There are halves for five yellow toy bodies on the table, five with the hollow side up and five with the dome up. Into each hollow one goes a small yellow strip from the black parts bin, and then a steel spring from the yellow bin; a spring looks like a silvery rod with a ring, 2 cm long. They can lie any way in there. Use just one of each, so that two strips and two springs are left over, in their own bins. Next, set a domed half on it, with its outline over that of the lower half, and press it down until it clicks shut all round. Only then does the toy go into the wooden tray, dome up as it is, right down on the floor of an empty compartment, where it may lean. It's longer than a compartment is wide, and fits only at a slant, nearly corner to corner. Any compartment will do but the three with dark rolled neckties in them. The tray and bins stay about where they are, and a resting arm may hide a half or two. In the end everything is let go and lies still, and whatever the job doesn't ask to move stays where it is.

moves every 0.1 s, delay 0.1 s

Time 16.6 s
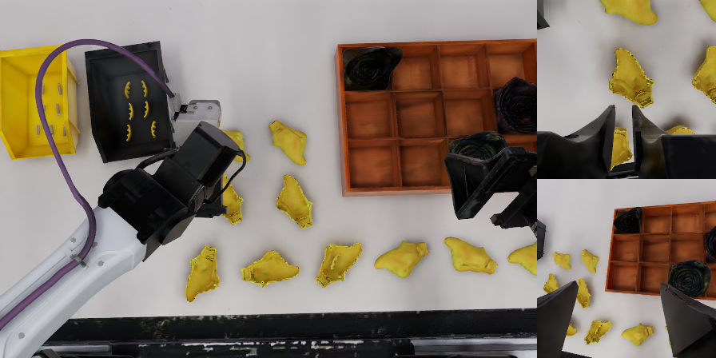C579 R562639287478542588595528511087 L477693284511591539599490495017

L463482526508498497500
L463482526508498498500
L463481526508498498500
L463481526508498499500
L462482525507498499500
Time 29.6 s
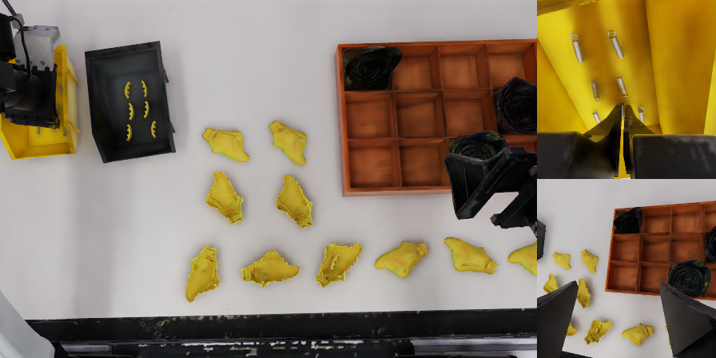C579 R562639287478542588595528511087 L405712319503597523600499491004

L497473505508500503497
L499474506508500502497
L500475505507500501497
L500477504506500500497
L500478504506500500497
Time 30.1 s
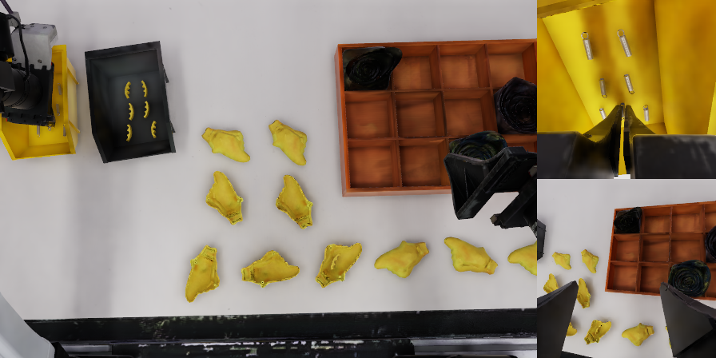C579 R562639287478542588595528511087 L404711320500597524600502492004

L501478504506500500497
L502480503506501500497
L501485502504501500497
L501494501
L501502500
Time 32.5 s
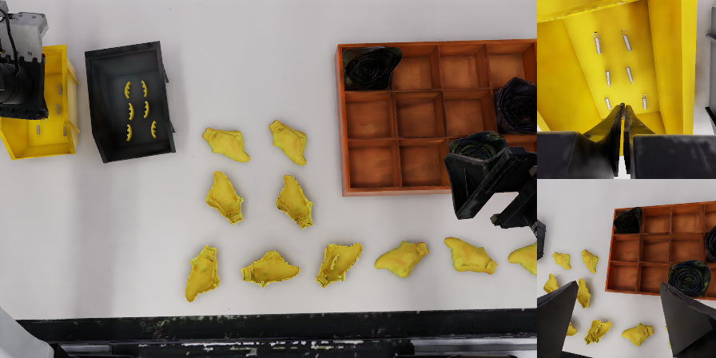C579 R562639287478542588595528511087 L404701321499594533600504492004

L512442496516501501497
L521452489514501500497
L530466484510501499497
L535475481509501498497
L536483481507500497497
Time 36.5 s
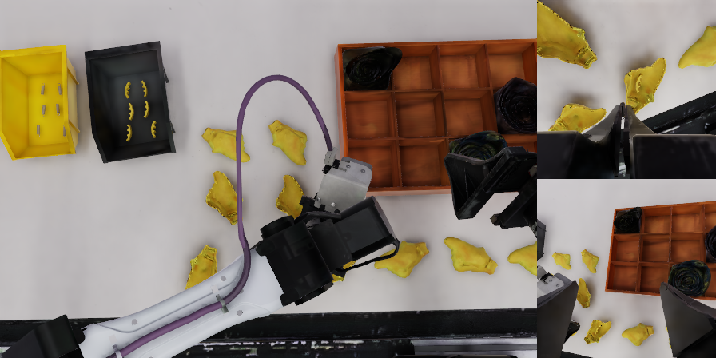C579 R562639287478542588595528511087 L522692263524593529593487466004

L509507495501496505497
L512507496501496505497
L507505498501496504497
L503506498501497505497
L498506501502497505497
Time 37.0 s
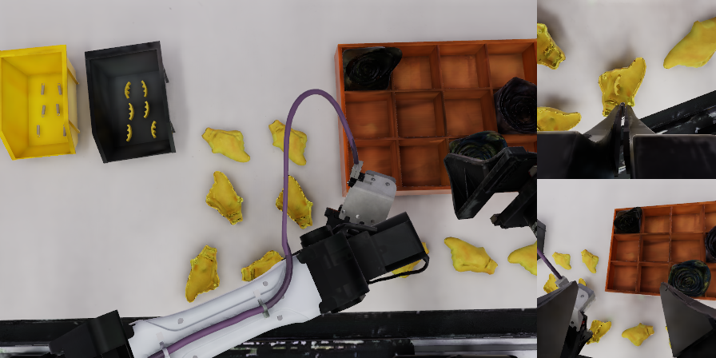C579 R562639287478542588595528511087 L528696259521594527593489466004

L499506503502497504497
L498507503502497504497
L499506502502497504497
L500504502502497504497
L500504502502497504497
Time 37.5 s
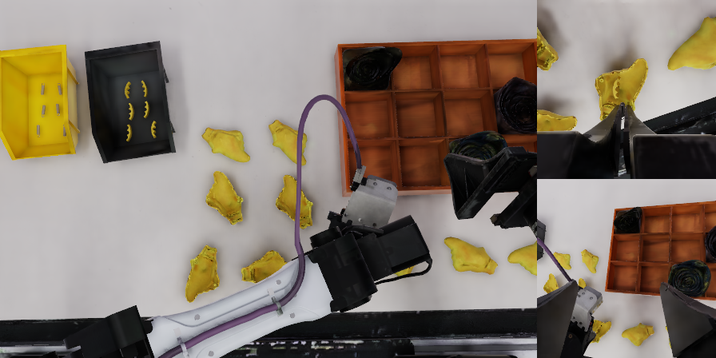C579 R562639287478542588595528511087 L529701258517595525594493466004

L499503503503497504497
L497501503503497503497
L496498504503497502497
L497496505503497502497
L497496505503497502497
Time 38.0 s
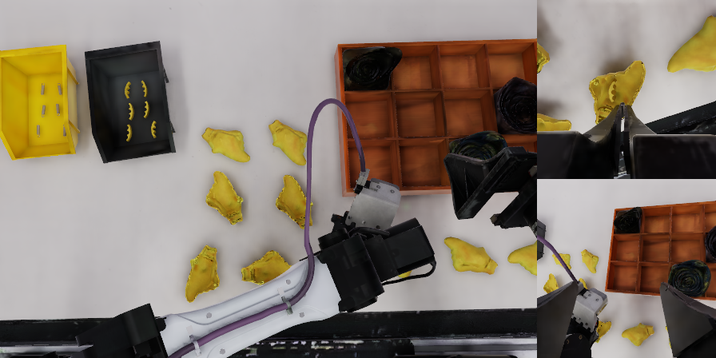C579 R562639287478542588595528511087 L529703257515596524594494466004

L497496505503497502497
L497496505503498501497
L497498503502498501497
L498499502
hold
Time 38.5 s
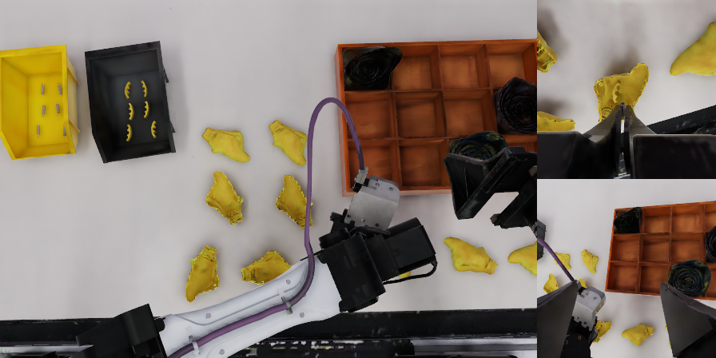C579 R562639287478542588595528511087 L529702259513595527595496468004

hold
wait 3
L500506500499499501497
L498512500499498502497
R500495496502500500473 L498515500498498503497
R500490493504500500473 L497517500498499504497
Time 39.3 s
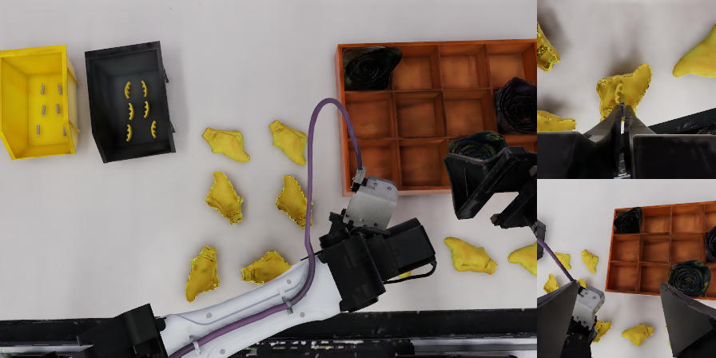C579 R562639287478542588595528511087 L528703259512595527595497469004

R496485489507498499480 L497513500499499503514
R493483487508496498500 L498508501499499502507
R486494493503492497500 L499503501500499501505
R480507501499489495500 L499502501
R477518509494487494500 L501493501501500498500
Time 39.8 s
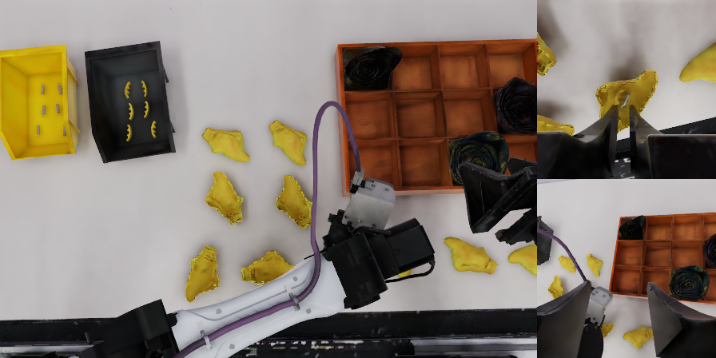C579 R560634283476536590595527515060 L528706258509596526595499470011

R478523513492487493500 L502483502501500496500
R481524515492488493500 L498472507503499493500
R481521514493488493500 L493460513504499490500
R481517513494488493500 L483455521505498489511
R480513512496487493500 L475456529505497490511
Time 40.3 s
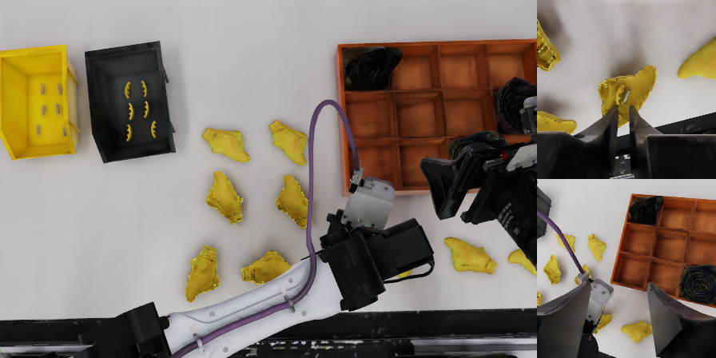C579 R552645288467549580594523525060 L527702259511595527596497471012

R480512513496487493500 L470467535505496492508
R480513512496488493500 L467480536505497494500
R480513512496488493500 L465489533504498496500
R480513512496488493500 L466490531504499497500
R480512513496488493500 L468487532505499496500
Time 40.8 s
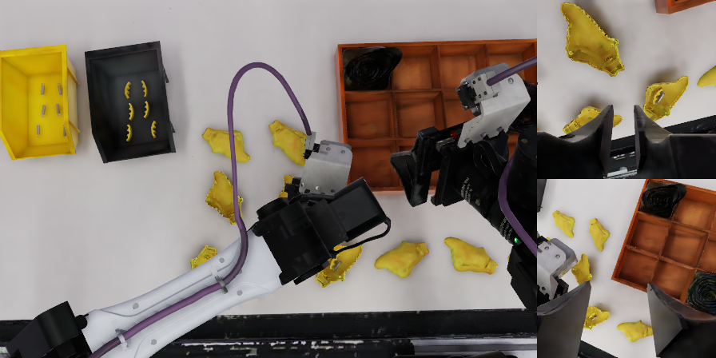C579 R546653292461558572592519534060 L515693269514594532597493478021

R481514513495489493500 L469486532505499495500
R480515512495489493500 L468486532505499496500
R481516511495489493500 L468487532505499496500
R481516510495489492500 L468487531505499496500
R482516510495489492500 L467489530505499497500
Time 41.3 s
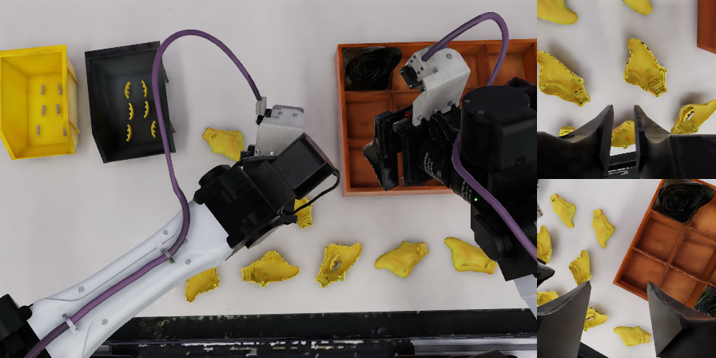C579 R537661298458567561588515545060 L500690282512592537599493485021

R482516510495489491500 L467488530505500497500
R483517510495489491500 L468488530505500497500
R483518510495490491500 L468489529505500497500
R483519509495490491500 L468489529505500497500
R483519509495490490500 L468489528505500498500
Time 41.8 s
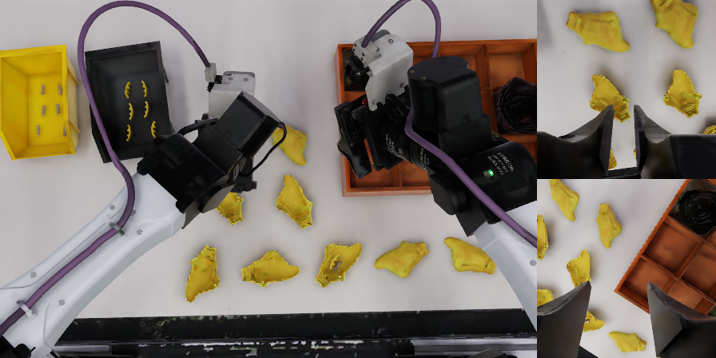C579 R529668302456575550583512554060 L485687294508591541600494492021

R483519509495490490500 L467488529506500498500
R483519509495490490500 L467488529506500498500
R484519508495490490500 L467487529506500498500
R485520507495490489500 L467487529506500498500
R485520507495491489500 L468486530506501498500
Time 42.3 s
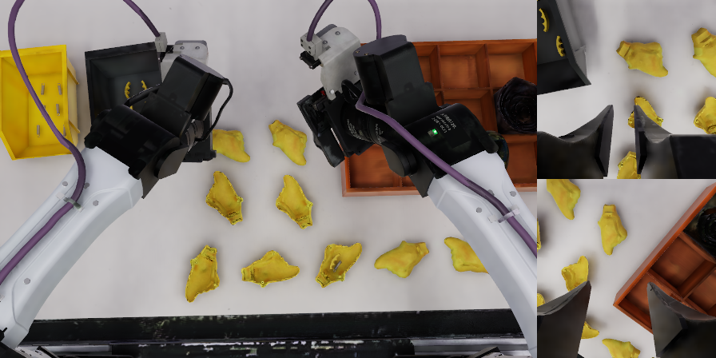C579 R522676306459581541578508562060 L472686303504590544600496498021

R485521507495491489500 L470484532506501498500
R485521507494491489500 L471482534507500498500
R485521506494490489500 L472481536507500499500
R486521505494490489500 L471486535505500500500
R487522503494490488500 L469495534502500501500
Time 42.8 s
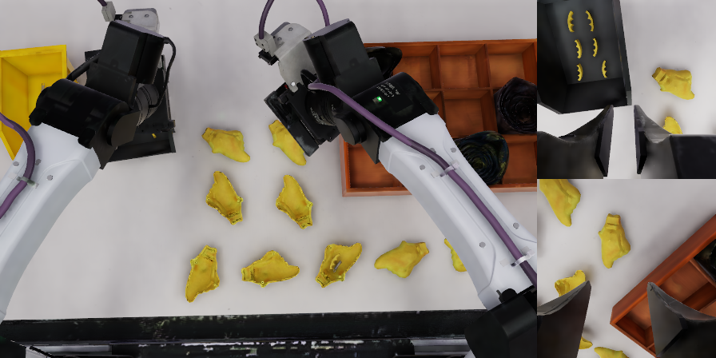C579 R514685311464588532572504570060 L456681314500587549600498504021

R487523502494491488500 L467503532500500502500
R488524502494491488500 L469514528496500502500
R489525501494492488500 L471521525494501503500
R492526500493492488500 L480531519492502502500
R493527499493492488500 L487539512490503502500
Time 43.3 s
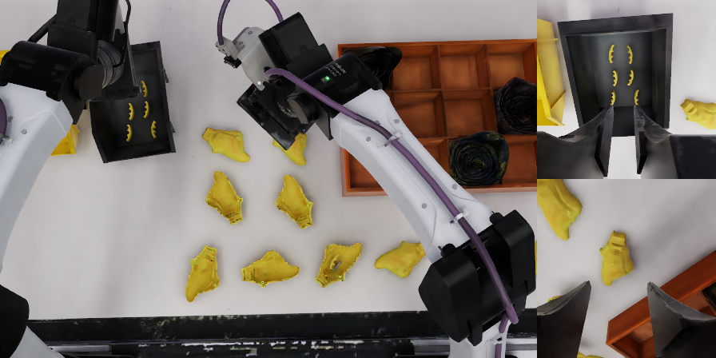C579 R506694315471592525565500576060 L442684326493588547599502510021

R496526497493493489500 L494542504489503502500
R499524494493494490500 L499537500490504501500
R502520492494495491500 L500530499492503500500
R503512493495496493500 L501517500496503499500
R504510493496497494500 L501513501497503499500
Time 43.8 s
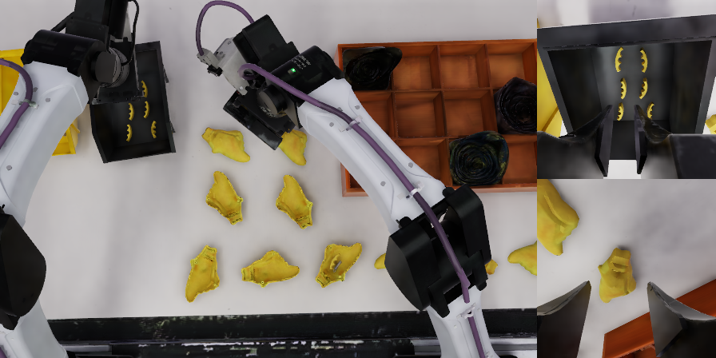C579 R503702316477596519561499579060 L439698326491593534599507509021

R504508493496497495500 L501511501498503499500
R504509493496498495500 L501514501497503499500
R504510493496498495500 L501515501497502499500
R503510493496498495500 L501514501497502499500
R503509492496498496500 L501512501498502498500
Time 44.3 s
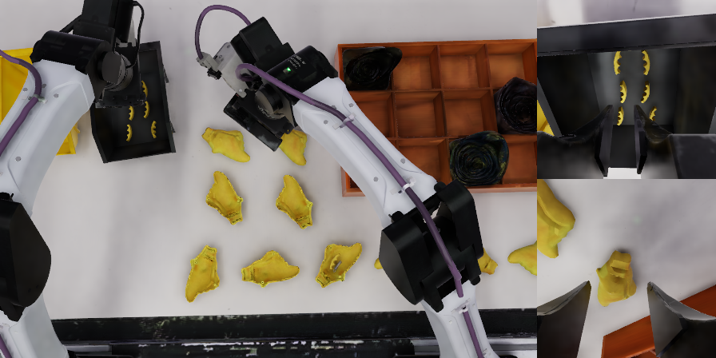C579 R504706315480597516560499580060 L439703326490595530599508509021

R503508493496498496500 L501510502498502498500
R503508492496498496500 L501510502498502498500
R503507493496498496500 L501508502498502498500
R503505493497498496500 L501506502499502498500
R502503493497498497500 L501502502500502498500
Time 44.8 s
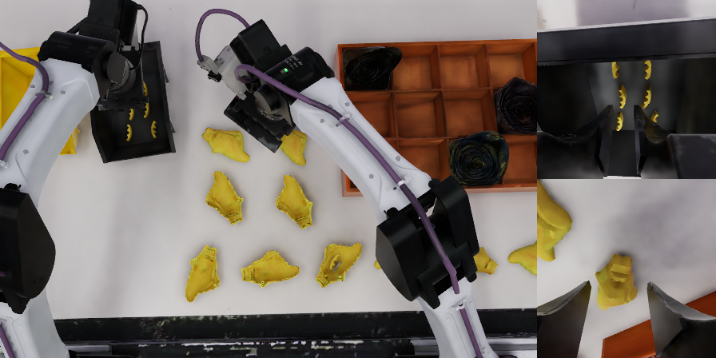C579 R504708315481597515560499580060 L439707325489595528599509508021

R502501493498498497500 L501501502500502498500
R502501493498498497500 L501501502500502498500
R502501493498498497500 L501501502500502498500
R502501494498498497500 L501501502
R503501495498498498500 L500501502
R503501498 L500501502
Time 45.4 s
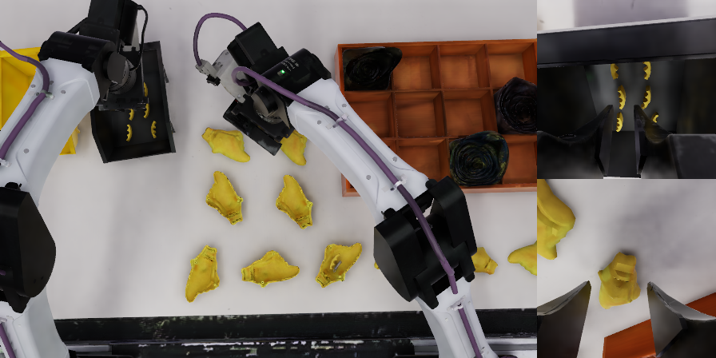C579 R504708314483598513559499581060 L439707325490596527599508507021

R502501500 L500501502
L500500502
L500500502
L500500502
hold
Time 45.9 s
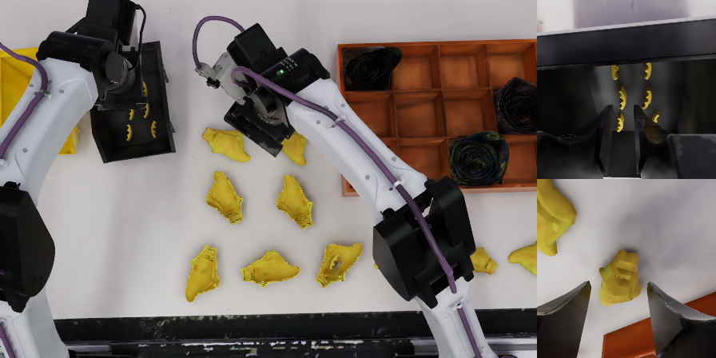C579 R504709313484598512558500581060 L439707325491596527599508507021

hold
hold
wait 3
R502506500499501499500 L500508499498500500500
R505513500497502499500 L499516497496499501500
R505517499496502498500 L499520496495499501500
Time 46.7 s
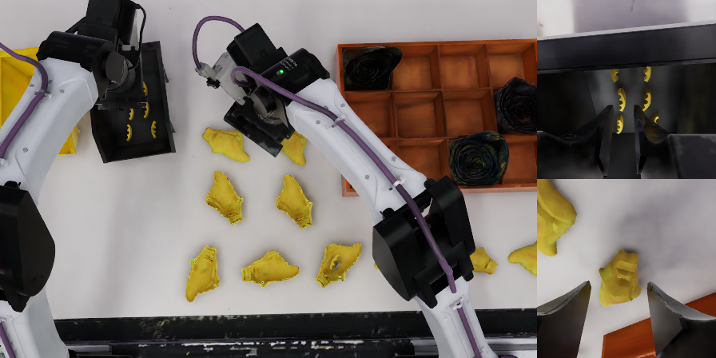C579 R504709313484598512558500581060 L439708326491596527599508507021

R505518497496502498500 L498521494495499501500
R505511498497502499460 L499515495496499501500
R504505499498502500460 L499512495497499501500
R504505499498502500460 L499512495497499501479
R503505498498501500460 L499512495497499501479
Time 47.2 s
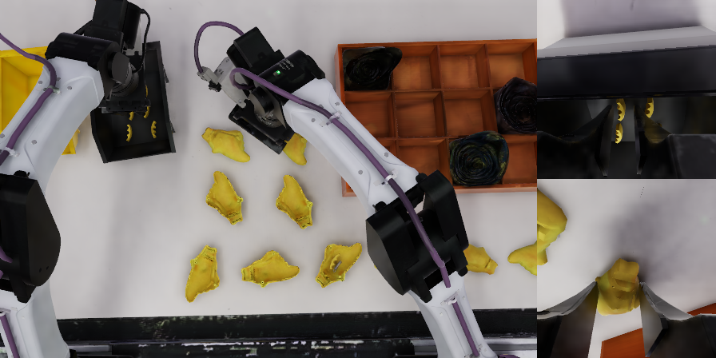C579 R505713313487599510558500581042 L439712325490597524599508506017

R503505498498501500460 L498512495497499501488
R503505498498501500460 L498511494497499502495
R503505498 L498511494497499502495
R503504498 L498511494497499502495
R503504498 L498511494497499502495
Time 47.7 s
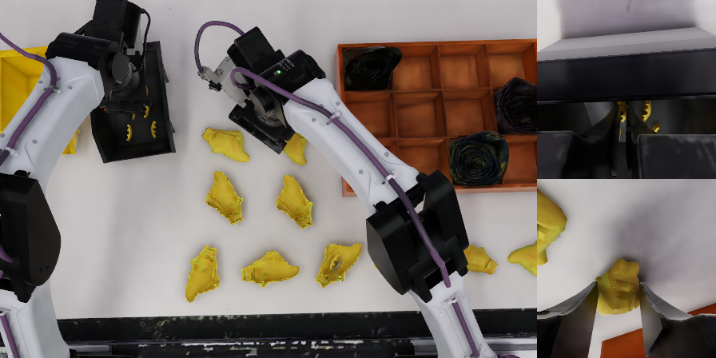C579 R505713313486599510558500581042 L439712325491597524600508506007

R503504498 L498511494497499502495
R501491501501501501490 L499495498501500501495
R498478503504500503490 L499480502504500500495
R498465501507498504490 L500468504508500499495
R497452500510495505490 L501456506511500498495
R499442492512489506490 L502443507514500497495
R496434488515482507490 L502432507516500497495
R495437483516476506490 L502427506517500496495
R492445481516472506490 L502429502517500496495
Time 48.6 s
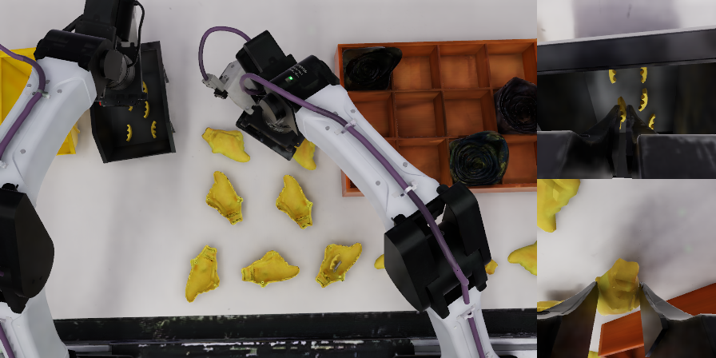C579 R509706309485598511553499585042 L440704327493595531600506507007

R492459478514470504490 L507434495516499495495
R491469473512468503490 L511439488515499495495
R491473472511468502490 L519448479512498494495
R492472473511468503490 L526456474511498493495
R492470474512468503490 L532467470508498492495
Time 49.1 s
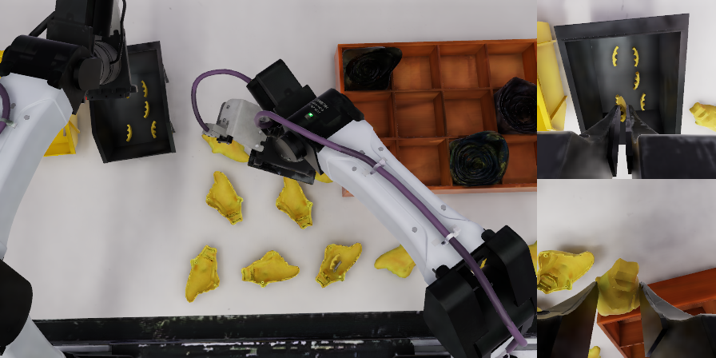C579 R512699298481598511524494597042 L442687325495590544600501508006

R492470474512468504490 L533476467507497492495
R493472473512468504490 L532482468505496492495
R493474472511468504490 L532486469504495492495
R494476471511468503490 L532486470504495491495
R494476471511468503490 L531487470504494491495
